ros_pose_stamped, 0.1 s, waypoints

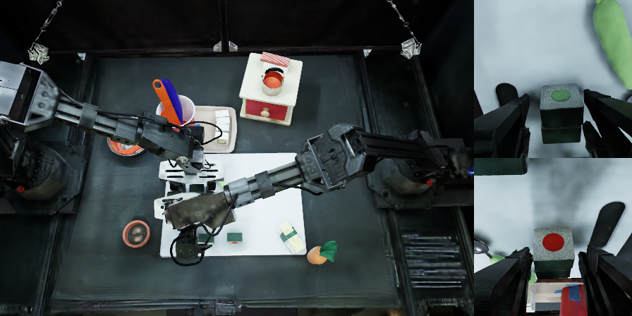R -68 78 37, 38 0 -92, 1 100 0, 54. L -34 76 25, 0 0 -100, -1 -100 0, 53. Camera -309 -28 843, 40 -1 -91, -2 -100 0
right_pose: {position: {x: -0.0676, y: 0.0779, z: 0.0371}, orientation: {x: 0.004, y: 0.981, z: 0.001, w: 0.194}}
right_gripper: {position: 0.0536}
left_pose: {position: {x: -0.0344, y: 0.0760, z: 0.0249}, orientation: {x: 1.000, y: -0.005, z: -0.002, w: 0.002}}
left_gripper: {position: 0.0526}

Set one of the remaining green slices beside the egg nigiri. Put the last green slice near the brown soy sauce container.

right_pose: {position: {x: -0.0632, y: 0.0764, z: 0.0264}, orientation: {x: 0.002, y: 0.980, z: -0.011, w: 0.198}}
right_gripper: {position: 0.0543}
left_pose: {position: {x: -0.0345, y: 0.0758, z: 0.0242}, orientation: {x: 1.000, y: -0.002, z: -0.002, w: 0.004}}
left_gripper: {position: 0.0544}
